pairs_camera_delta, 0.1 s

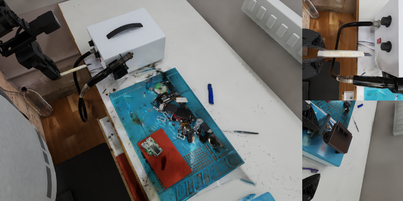R 249 382 381, 48 -27 83, 78 56 -27, 92. L -328 -92 751, 22 36 91, 46 78 -42, 17. Camera 710, 0 -49 -87

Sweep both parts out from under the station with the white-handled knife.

L: position x=+0 y=+31 z=+51 rotation rx=-1.1 ry=-0.4 rz=-1.2 grip=-17
